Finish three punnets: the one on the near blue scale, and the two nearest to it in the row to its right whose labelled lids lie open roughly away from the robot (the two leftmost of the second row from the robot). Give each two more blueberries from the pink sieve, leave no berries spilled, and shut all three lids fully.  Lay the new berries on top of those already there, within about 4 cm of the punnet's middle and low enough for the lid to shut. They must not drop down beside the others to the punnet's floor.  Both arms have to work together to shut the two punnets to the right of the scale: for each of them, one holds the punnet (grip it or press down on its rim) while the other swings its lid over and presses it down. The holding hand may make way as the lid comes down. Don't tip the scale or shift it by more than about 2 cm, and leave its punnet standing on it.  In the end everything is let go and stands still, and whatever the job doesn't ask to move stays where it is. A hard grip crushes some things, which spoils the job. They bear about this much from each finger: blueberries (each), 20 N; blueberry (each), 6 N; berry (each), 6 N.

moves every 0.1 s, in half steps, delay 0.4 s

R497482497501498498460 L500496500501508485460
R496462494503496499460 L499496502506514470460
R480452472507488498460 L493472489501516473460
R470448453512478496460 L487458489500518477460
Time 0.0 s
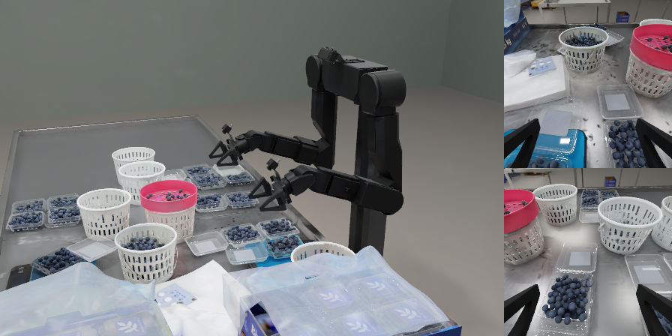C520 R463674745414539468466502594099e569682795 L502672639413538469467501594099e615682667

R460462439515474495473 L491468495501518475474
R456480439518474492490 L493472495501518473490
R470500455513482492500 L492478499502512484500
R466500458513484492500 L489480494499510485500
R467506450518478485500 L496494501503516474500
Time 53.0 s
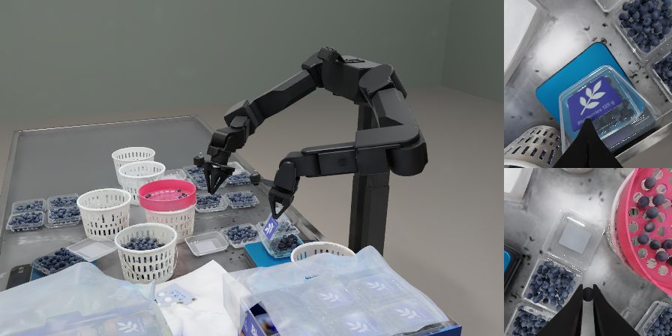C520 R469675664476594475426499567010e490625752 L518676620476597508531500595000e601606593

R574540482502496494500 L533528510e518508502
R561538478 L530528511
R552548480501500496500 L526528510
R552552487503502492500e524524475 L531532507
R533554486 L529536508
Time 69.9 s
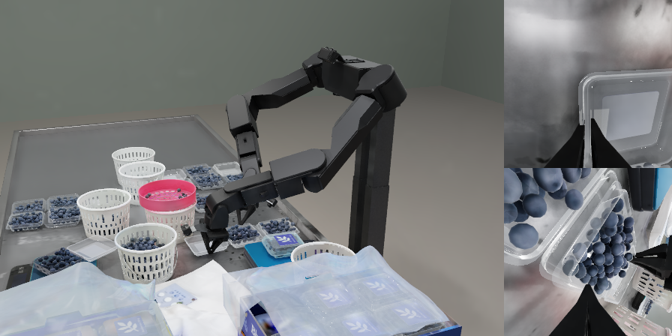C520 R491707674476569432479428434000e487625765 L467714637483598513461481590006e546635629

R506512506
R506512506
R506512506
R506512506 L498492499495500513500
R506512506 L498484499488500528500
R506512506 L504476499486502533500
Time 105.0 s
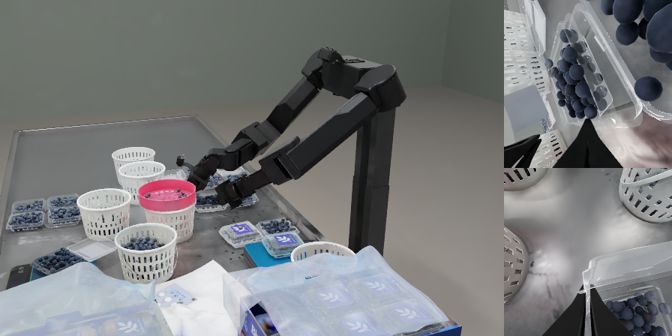C520 R439696714439579505503496600004e503653773 L464707718431558543550581470000e530630648

R499494496 L519526494496500494500
R499496496 L520526492496500492500
L521526495496500492500
L521526495496502494500
R501500498499500502516 L521526495496502494500
R500500500499500502516 L521526495496502492500
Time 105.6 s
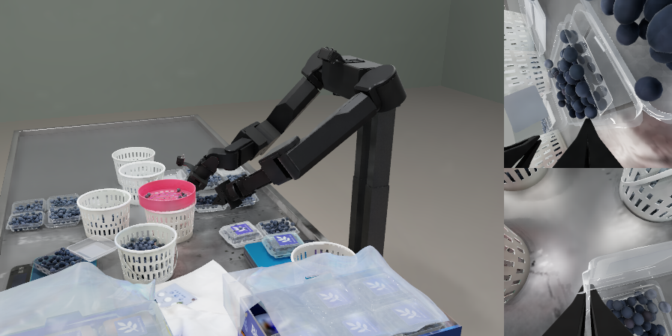C520 R439696714440580505503496600004e503653773 L464707718430558543550582470000e530630648

R499502502500500500510 L521526495496502492500
R499504502 L520526492496500494500
R499504502 L520526492496500494500
R499504504 L521526495496502492500
R499504504 L520526497498502493500
L519526494496500494500
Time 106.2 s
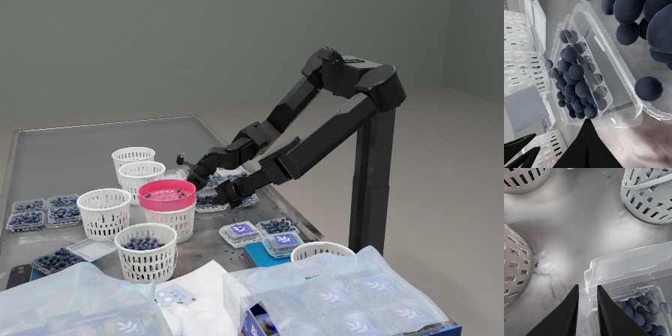C520 R439695713439579504503497600019e503653774 L464707718430558543550582470000e530630648

R511494504501498496500 L519526494496500494500
R523484506500494494500 L521526495496502492500
R527470508501488496500 L521526495496500492500
R528464510504486495500 L520526492496500494500
R516448514503482492500 L521526495496502494500
R501428515501478492500 L521526495496502492500
R489418526501478492500 L521526495498502493500
R490424528502476490500 L520526492496500494500
R484434526502476488481 L519526494496500494500
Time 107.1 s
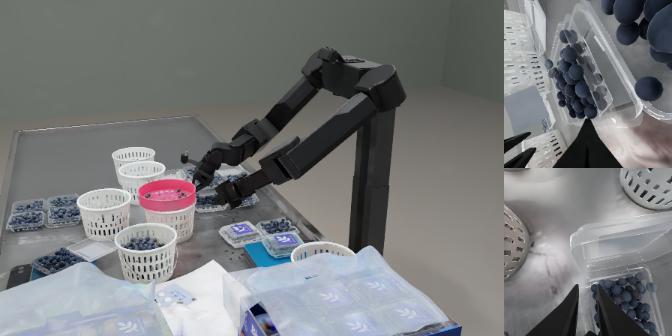C520 R446693716447585502497496600019e501650780 L464707718430558543550582470000e530630648

R475440529503476486481e468426548 L520526497498502493500
R453462525502480488494e469432531 L521526495496502492500
R428476529504484495500 L520526492496500494500
R428508527505490487500 L519526494496500494500
R425514532505492487500 L521526495496500492500
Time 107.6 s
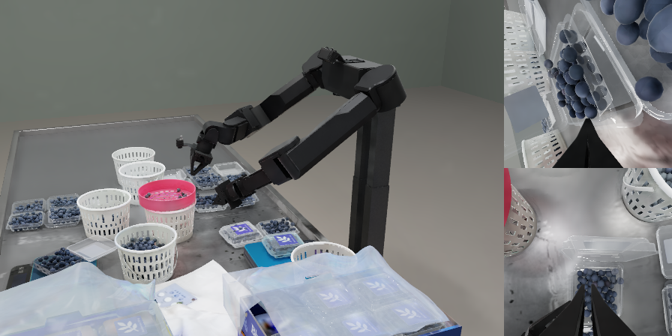C520 R445679722462592493476497597003e494638792 L464707718430558543550582470000e530630648

R424512528504492489500 L521526495496502492500
R430516522502492488500e477456475 L521526495496502494500
R463542514503498492500e489480479 L519526494496500494500
R486560521506504500500 L521526495498500493500
R529552513 L522526493496500492500
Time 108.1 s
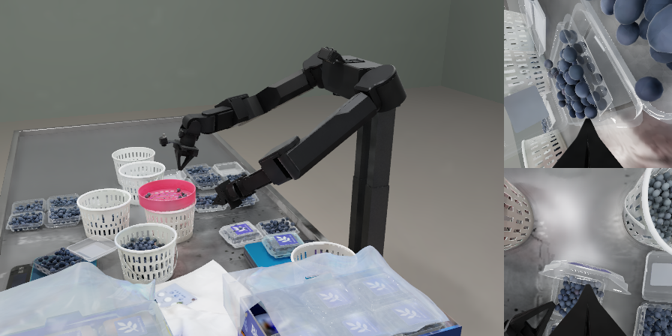C520 R432677727473596489458499591000e489628795 L464707718430558543550582470000e530630648

R557544512506500496500 L521526495496502492500
R568514507503494499500 L520526497498502495500
R569496510502494501500 L519526494496500494500
R569498514 L517518495496500492500
R573508510500494500500 L513508498498502493500
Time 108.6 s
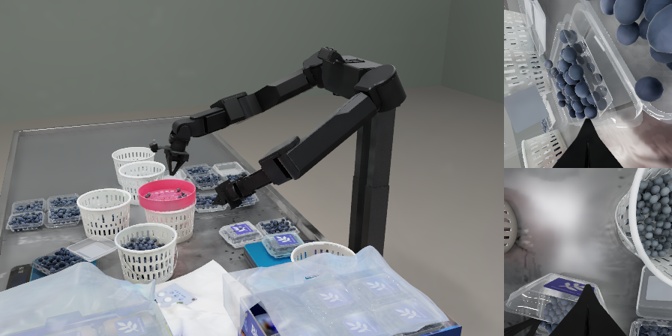C520 R427684730477597488458501591000e488626794 L464707718430558543550582470000e530630648

R576520508503494499500 L504492499498502495500
R575524510503494499500e514506533 L495474502
R571532509503494499500e513504528 L517460493
R567536514503494499500 L541448481
R546530508501494498500 L538458484
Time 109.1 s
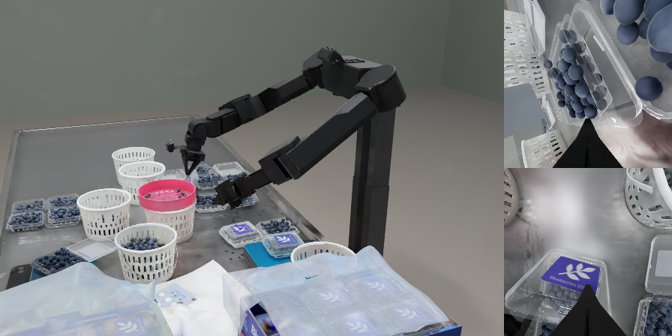C520 R441684733476596489459501591000e493630803 L464707718431559542550581469000e530629647

R542536507503494497500 L538462471e525484443
R539538510 L548458473e530482441
R539538510 L542458479
R536542511 L543462475
R526536510 L546452472
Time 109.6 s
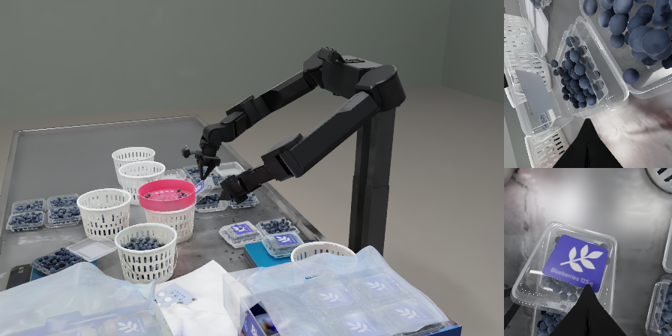C520 R454690735477597488457501590000e496633809 L470703716433561541552579468000e532625641

R524532509 L540458476
R521528507 L533462461
R509522503 L536462453
R507524505 L539460440
R509530505 L537462433499500502540
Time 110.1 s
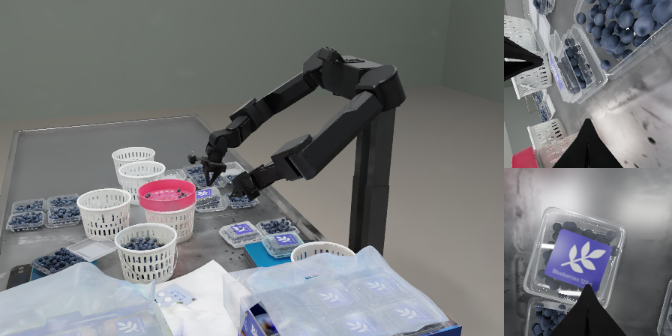C520 R460697736477597489457501590000e499637810 L481697710433561542553579469000e538623630

R511530506 L539462440500502500540
R508532507 L541462440500502500529e558468440
R507526505 L524468458499500502509e543480458
R508526503 L522466457
R508528503 L526462456
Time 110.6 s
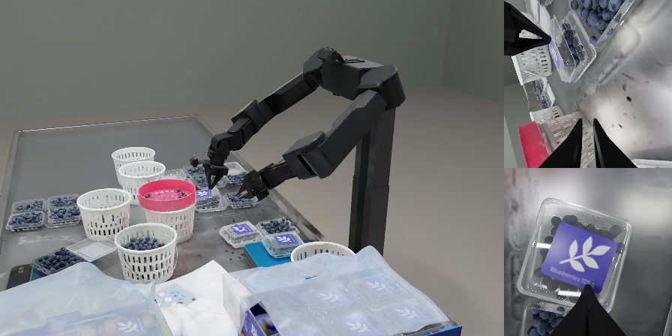C520 R461700736477596488456501590000e500638810 L489691697433561541553579469021e546617619

R510532502 L533458438
R511528504 L517466447
R510518502 L519468454
R508514501 L529466455
R508514501 L527466450
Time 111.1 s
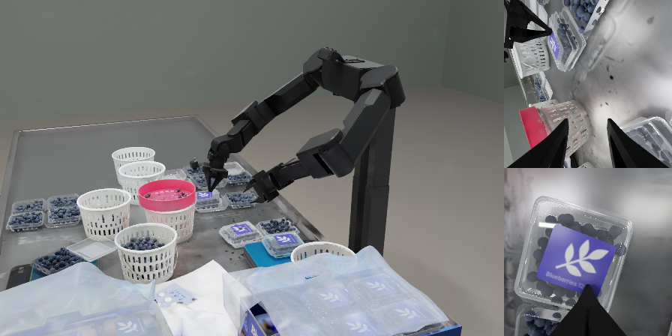C520 R460703737476596488456500590000e500640810 L497687686434562542553578468039e557613609

R508514501 L520472450
R508514501 L518474473
R508488501 L512474485e531488486
R506462500 L504480489e523494489
R508434503499498502540 L499482502
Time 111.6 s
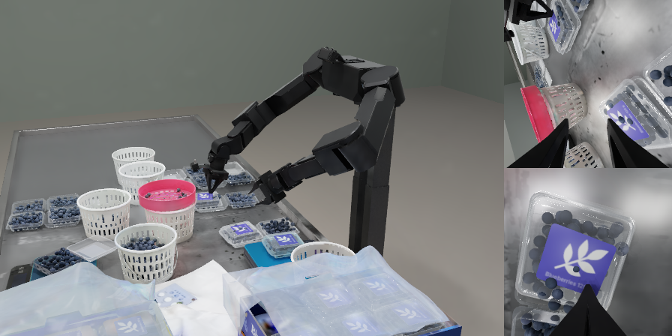C520 R461704737477597489456500590000e501640810 L502683672433562540554578468039e568606602

R504412506498498506540 L505488508
R498408510497498508531 L508490507
R503424510497496508510 L508490507
R510440508496496505500 L504492501
R510448512498498506500 L503496499
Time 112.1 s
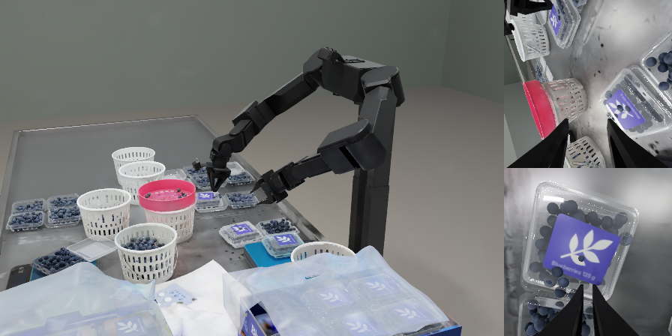C520 R464700738481598491457500590019e500639811 L502680669433562540553578468039e572604600

R505452510498498506500e491460520
R502456507498496506500e488458517
R498466506498496506500
R498472506
R504474506
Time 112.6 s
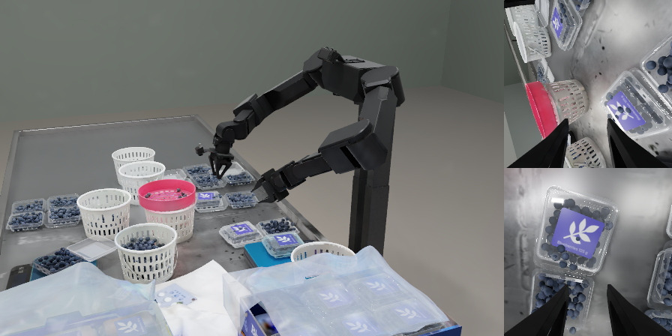C520 R467689741480597490457500591039e499633816 L503679670433561541552579468039e573604599

R504472506e490468509
R502470505e488464509
R497466508
R499474504
R499482502
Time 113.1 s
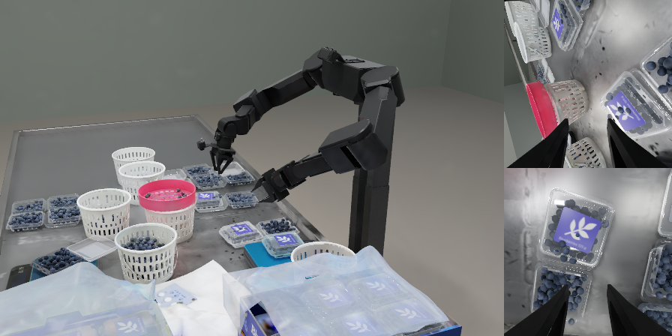C520 R468685742479597489457500590039e498628818 L503679670433561541552579468039e573604599

R497484501
R496484501
R497484501
R497488501
R499494502
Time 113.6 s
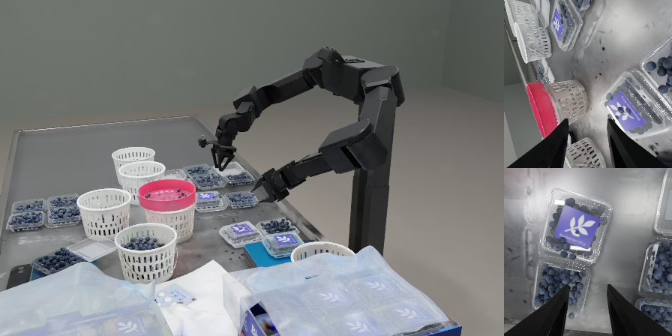C520 R469682743478597489456500590039e497625819 L504679670433561541552579468039e573604599

hold
hold
hold
hold
hold
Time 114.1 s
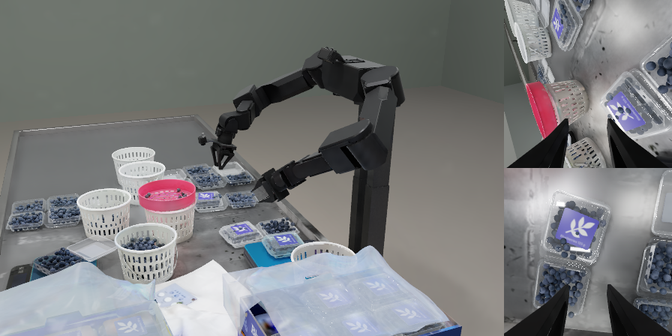C520 R468680743477597489456500590039e497624819 L504679670433561541552579468039e573604599

hold
hold
hold
hold
hold
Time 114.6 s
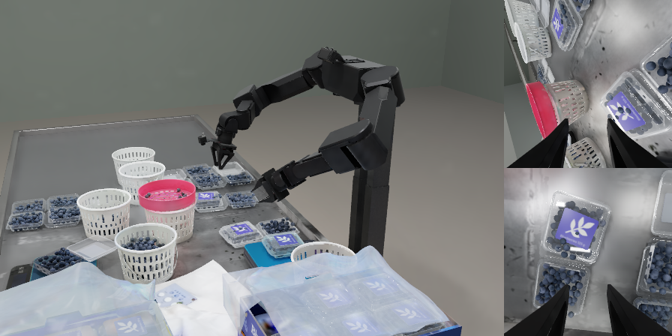C520 R468680743477597489456500590039e497624820 L504679670433561541552579468039e573604599

hold
hold
hold
hold
hold
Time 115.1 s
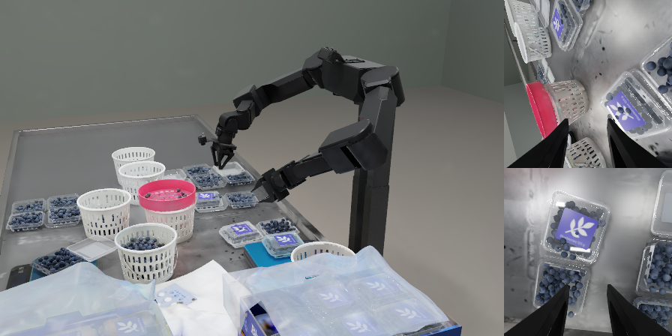C520 R468680743477597489456500590039e497624820 L504679670433561541552579468039e573604599

done
